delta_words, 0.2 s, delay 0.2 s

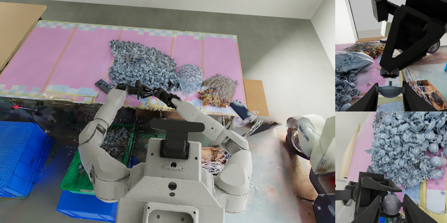R -56 1078 842, -58 41 70, 59 81 2, 31. L -82 1099 846, 99 0 -14, -14 8 -99, 31. Camera 1214, 2 84 54, 100 -2 0

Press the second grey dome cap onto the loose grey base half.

R left 6 down 3 away 1 tipaway 0 close 31 L right 0 close 31
